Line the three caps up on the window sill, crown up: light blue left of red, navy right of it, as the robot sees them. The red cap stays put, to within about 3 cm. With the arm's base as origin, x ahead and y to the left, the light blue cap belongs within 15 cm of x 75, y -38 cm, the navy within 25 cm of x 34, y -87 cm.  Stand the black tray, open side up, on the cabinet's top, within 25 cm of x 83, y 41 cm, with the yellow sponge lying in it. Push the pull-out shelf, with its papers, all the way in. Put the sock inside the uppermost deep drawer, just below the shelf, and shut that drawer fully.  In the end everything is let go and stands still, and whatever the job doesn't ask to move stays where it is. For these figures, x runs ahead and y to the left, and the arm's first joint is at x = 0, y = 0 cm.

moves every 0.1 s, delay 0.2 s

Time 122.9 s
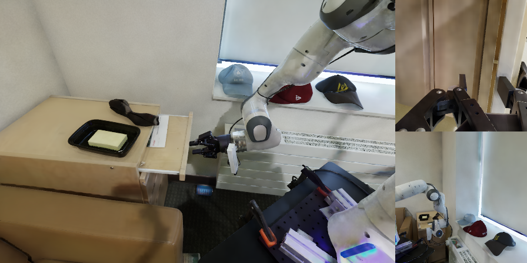C539 R499645395404527507473404502042e595515369

R447505502501499517500
R447505502502498517500
R450505502502498514500e469543494
R452504502501498512500e466537492
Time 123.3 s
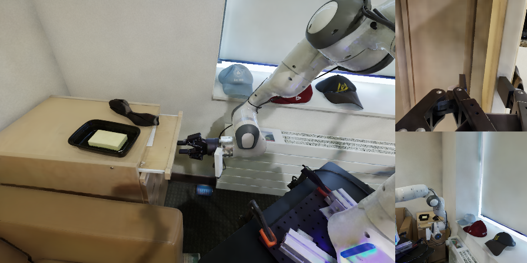C539 R485645396401512508488401502042e590527369

R455504501501497508500
R456502500500497506500
R462501500499497504500
R467500499499497503500
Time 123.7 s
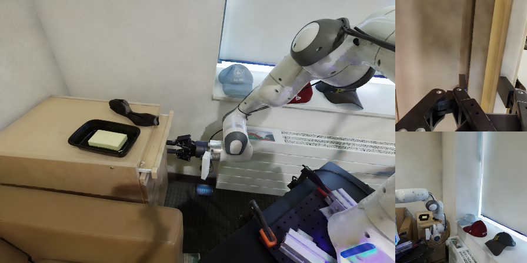C539 R474646397400503509497400499042e584536368

R472500499498498503500e472507493
R476500498498498502500e472504493
R478499497498498502500
R481499496498497501500
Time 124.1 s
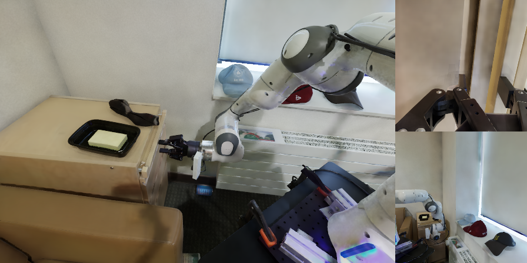C539 R466647398400502509498400499042e579538366

R484499496498496501500
R484499496498496501500
R482499496498496501500
R480499496499496501500e472501492
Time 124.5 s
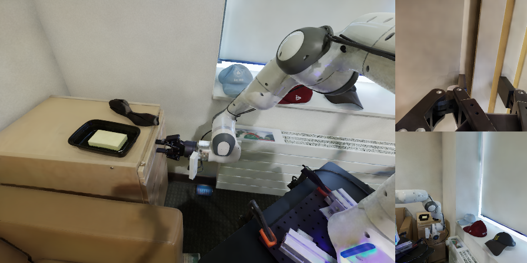C539 R464647398400502510498400499042e576539366

R478499497499496501500e470501491
R475499496499496501500
R473500496499496500500
R471500495499496499500
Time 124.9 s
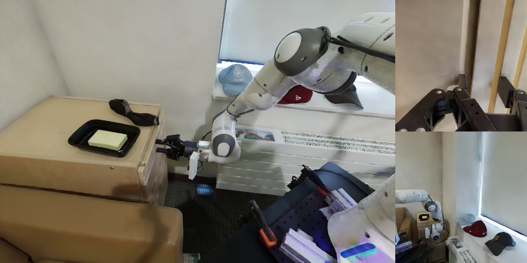C539 R464646399400500510500400499042e575539365

R471500495499496499500
R472500495499496499500e471500491
R476500495499496499500e472498491
R479500495499496498500
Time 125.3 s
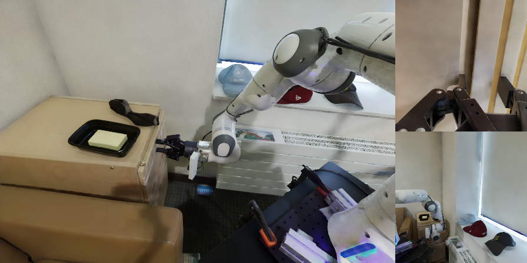C539 R464646399400499510501400500042e574539365

R482500494499496498500
R485500494499496498500
R488500494499496498500
R491500494499496498500
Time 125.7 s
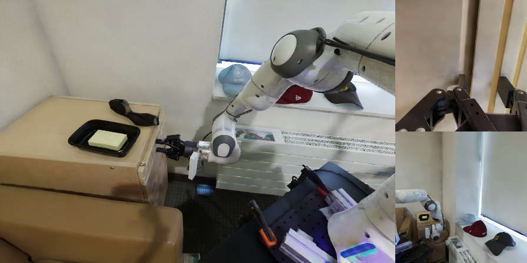C539 R464646399401499510501400500042e572539365

R491500493499496498500e479492495
R491500493499496498500e479492495
R491500493499496498500
R491500493499495497500
R491500493499496497500
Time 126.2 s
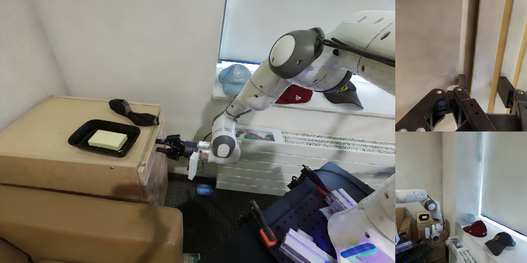C539 R464646399401498510502400499042e571538364

R492500493499496498500
R491500493499496498500
R491500493499496498500
R491500493499496498500
R491500493499496498460
R491500493499496498460
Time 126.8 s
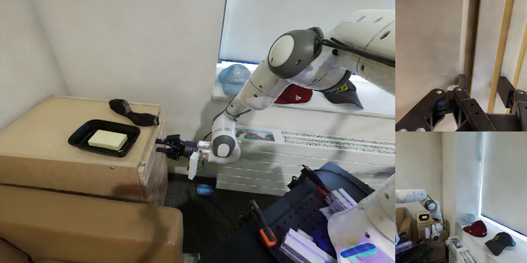C539 R464646399401498510501400499042e571538364

R491500493499496498461
R490499492499495498471
R491501492499496498474
R491501492499496498474
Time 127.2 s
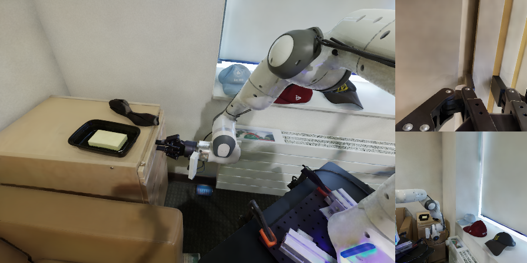C539 R464646399401498510501400499026e570538364

R491501492499496498474
R491501492499496498490
R491501492499496498490
R491501492499496498490
R491501492499496498490
R491501492499496498490
R491501492499496498490
R491501492499496498490
R491501492499496498490
R491501492499496498490
R491501492499496498490
R491501492499496498490
R491501492499496498490
R497501494499496498490
R504501495499496498490
R511501497499496498490
R517502499499496498490
R529502499499496498490
R540502498499496498490
R553502498499497498490
R563502497499497498490e519481508
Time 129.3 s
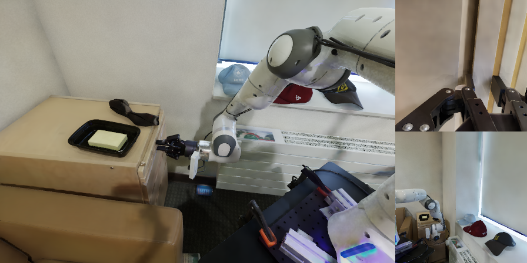C539 R466646399400499509501400499026e571537365

R569502497499498498490e523481509
R572502497
R572502497
R571502497
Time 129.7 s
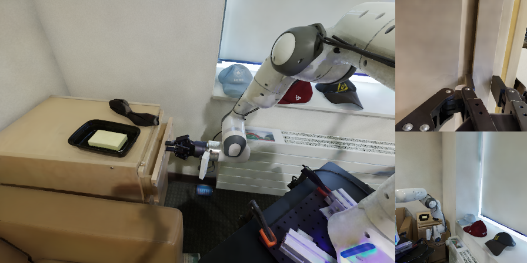C539 R478646399400498507502400499026e574534366

R570501497
R570501497
R569501497
R569501497
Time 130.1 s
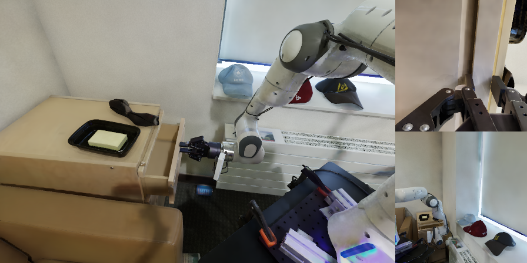C539 R494646398400498506502400499026e581532368

R565501497
R560501498
R553501498
R540501499
